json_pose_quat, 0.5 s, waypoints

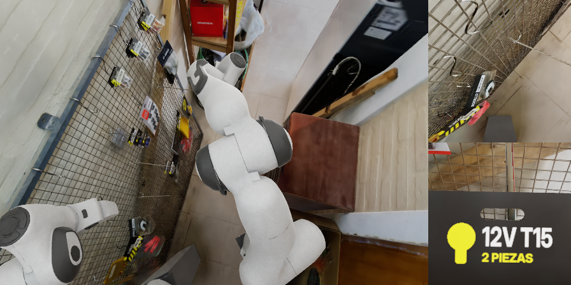R 679 -320 305, 25 35 -90, 81 -59 -1, 40. L 321 233 501, -2 0 -100, 1 -100 0, 78. Camera 169 -118 1219, 29 -13 -95, -44 -90 -2
{"right": {"position": [0.679, -0.320, 0.305], "rotation": [0.105, -0.869, -0.442, -0.195], "gripper": 0.040}, "left": {"position": [0.321, 0.233, 0.501], "rotation": [0.002, -1.000, -0.004, 0.008], "gripper": 0.078}}

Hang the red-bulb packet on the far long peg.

{"right": {"position": [0.695, -0.305, 0.268], "rotation": [0.216, -0.782, -0.400, -0.426], "gripper": 0.037}}
